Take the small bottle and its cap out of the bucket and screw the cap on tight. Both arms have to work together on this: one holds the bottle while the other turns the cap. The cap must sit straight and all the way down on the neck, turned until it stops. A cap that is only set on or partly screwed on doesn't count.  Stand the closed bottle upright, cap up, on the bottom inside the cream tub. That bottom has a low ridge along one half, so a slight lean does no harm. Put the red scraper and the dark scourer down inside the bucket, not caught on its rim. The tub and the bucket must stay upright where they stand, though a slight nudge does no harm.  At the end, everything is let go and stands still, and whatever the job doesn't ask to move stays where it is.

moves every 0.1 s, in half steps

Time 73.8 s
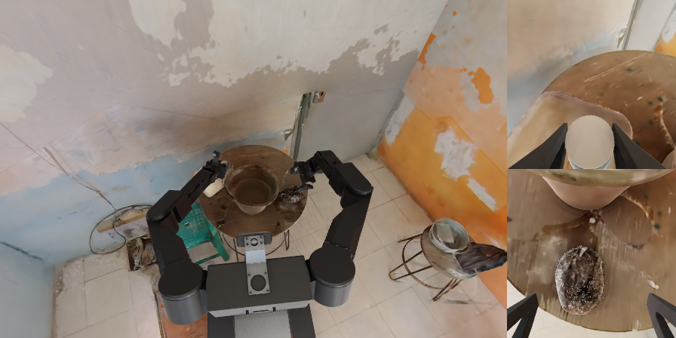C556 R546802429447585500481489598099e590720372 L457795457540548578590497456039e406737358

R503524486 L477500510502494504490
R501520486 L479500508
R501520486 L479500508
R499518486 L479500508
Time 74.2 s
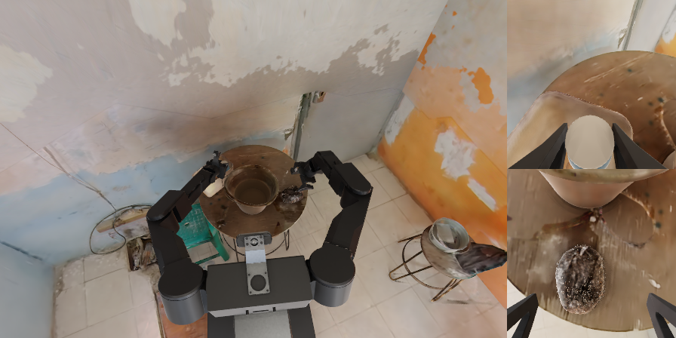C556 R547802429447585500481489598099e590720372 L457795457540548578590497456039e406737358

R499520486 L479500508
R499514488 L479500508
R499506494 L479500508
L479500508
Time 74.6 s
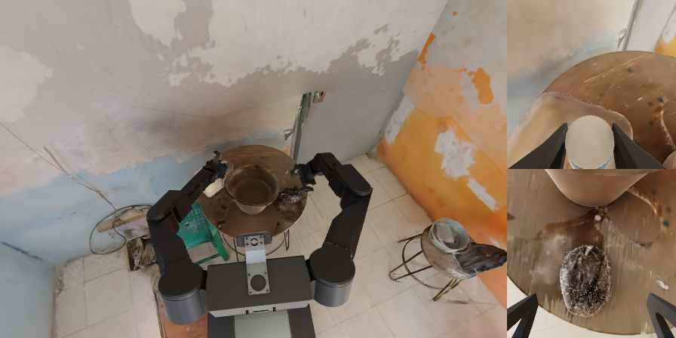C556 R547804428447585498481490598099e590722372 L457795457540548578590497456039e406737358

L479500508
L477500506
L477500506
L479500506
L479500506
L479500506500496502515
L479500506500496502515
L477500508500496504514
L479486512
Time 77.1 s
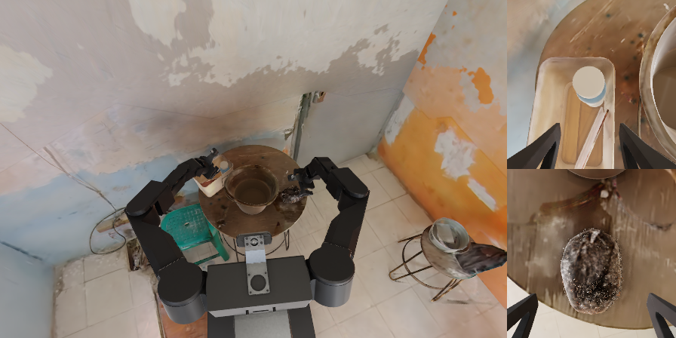C556 R548814426460592500484493598099e588726372 L446786443539578548570508429049e395719357

R478558496499504490500 L455504486484518525485e505478509
R488550499501502494500 L461508486484518525492e511484511
R492544501 L475510484482518520500
R502528502 L494498497491512511500
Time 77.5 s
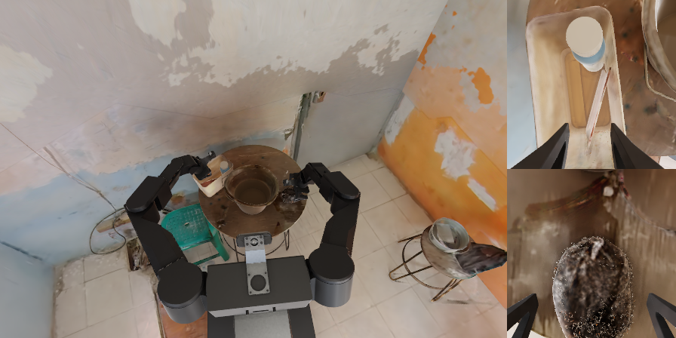C556 R544823426462592501485493599099e582731373 L438788439531589533558510419037e396715358

R502526500 L500500498493512511500
R500524502 L493510487489516515500
R498526502 L493508491489514515500
R498520500 L498500500493508507500
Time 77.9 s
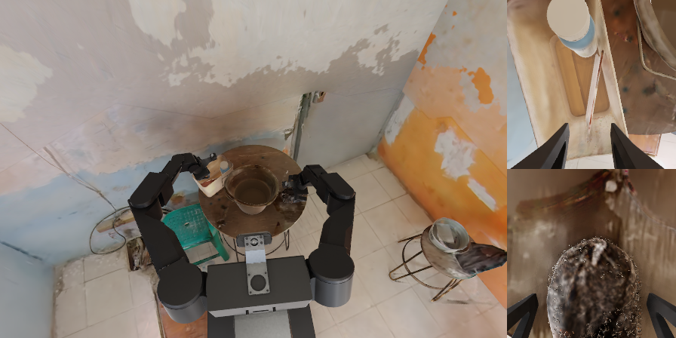C556 R543827426462592501485493599099e579733373 L436790436525594523549508413037e400713361

R502514500 L500500500495508506500
R504510502 L496504496493510509500
R504510500 L497506494493510511500
R500510500 L502502498495508510500
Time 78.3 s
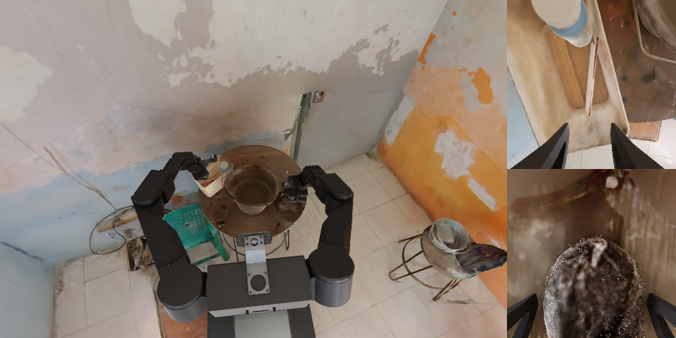C556 R543829426462592501485493599099e577734374 L434791435520596517543507410037e402712363

R500508500 L502500496495508508500
R502506500 L500500496495508506500
L504500500498506504500
L506498505
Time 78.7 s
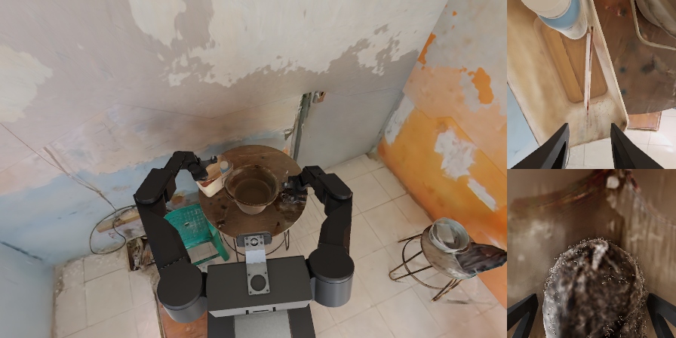C556 R543829426462593501485493599099e577734374 L432792434517598513540506409037e404712364

R502502500500500498460 L510498503
R502502500500500498460 L510496503
R500502500500500498460 L510496501
R500500500500500498460 L510496501
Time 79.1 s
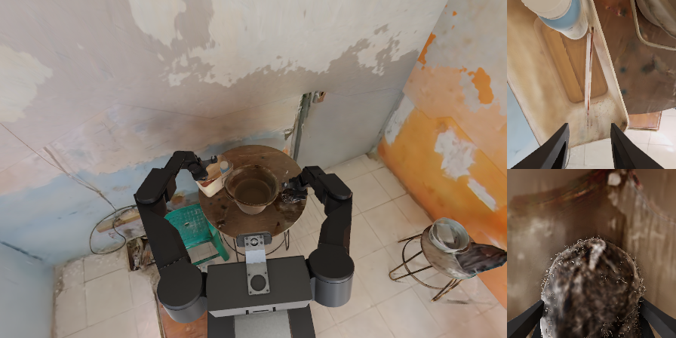C556 R543829426463593501485493599071e577735374 L433792434517598513540506408037e405712364

R498500502500500500460 L510498501
R498500502500500500460 L508500501
L506500501
hold
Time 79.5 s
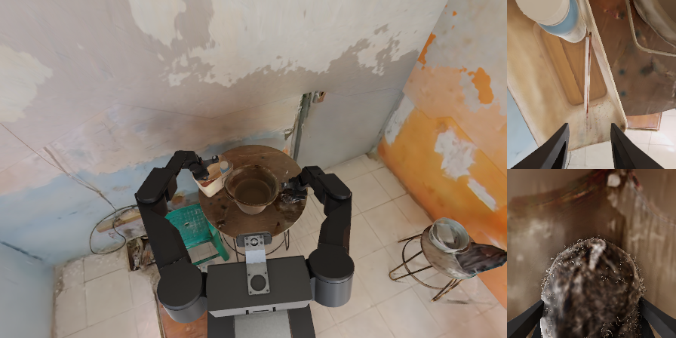C556 R543830426463593501485493599071e576735374 L434792434517598513539506408037e405712364

hold
hold
R502490500
R502484500
R500460502
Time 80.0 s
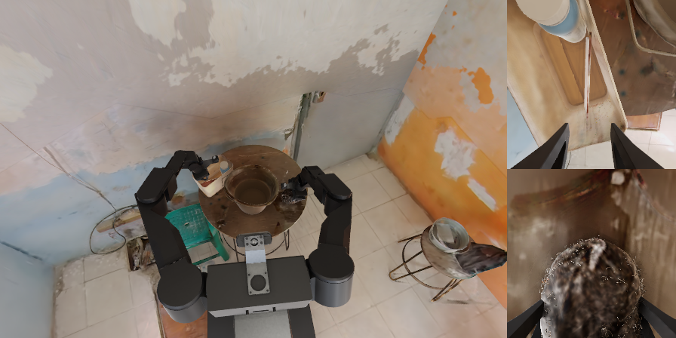C556 R543829425465594500485495599071e578734374 L434792434517598513539506408037e405712364

R504436504
R503418510
R498402518506498505490
R492406521508496505490
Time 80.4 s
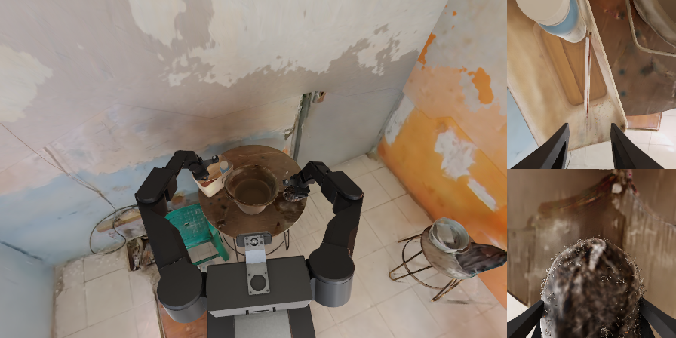C556 R545818424466594499485496599071e586730371 L434792434517598513539506408037e405711364

R490410517508496505490
R495410510
R499404512506498503490
R501428516506498503490
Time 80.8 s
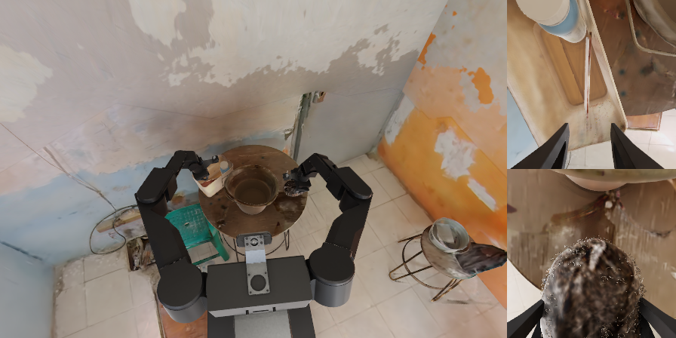C556 R545804424466594499484495599071e592724370 L434792434517598513539506408037e405711364

R497430516506498503490
R499422508
R501404512506498503490
R505426516508500501490e518446500
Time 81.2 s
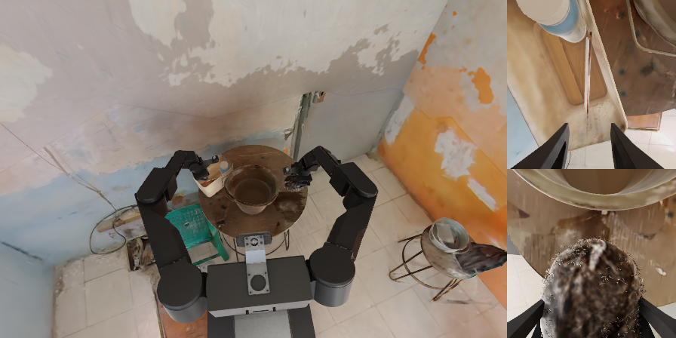C556 R544794424467594498483496598071e594720370 L434792434517598513539506408037e405711364

R497430512508498501490e512446501
R496428498502494496490
R492424503
R473432510506498499490
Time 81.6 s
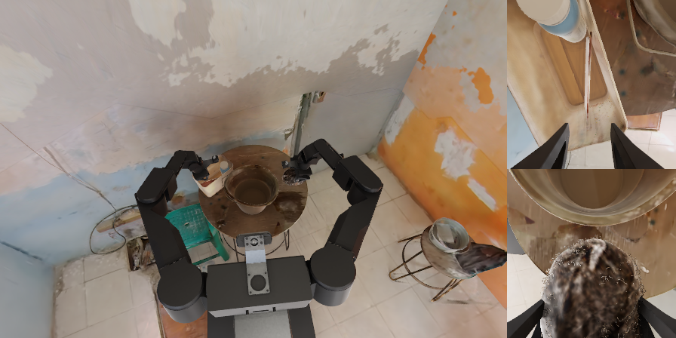C556 R542781426467594500483494598071e595711370 L434792434517598513539506408037e405711364

R452446502
R456464498504494498490
R442476497504492498490
R430484500504496498490e462478523
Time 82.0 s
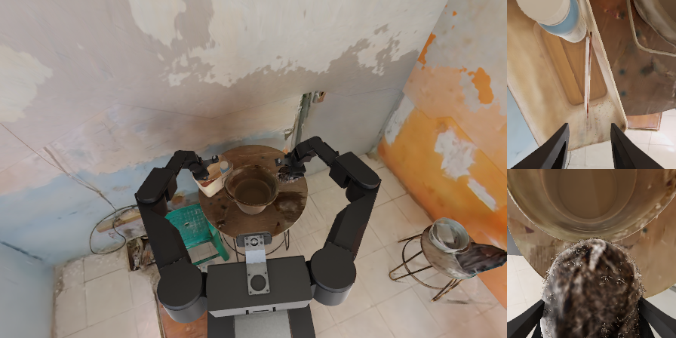C556 R534777426469595502483493598071e592708373 L434792434517598513539506408037e405711364

R416484497502492500490e454480526
R444480497502492500490
R444482499502496500490
R444486501
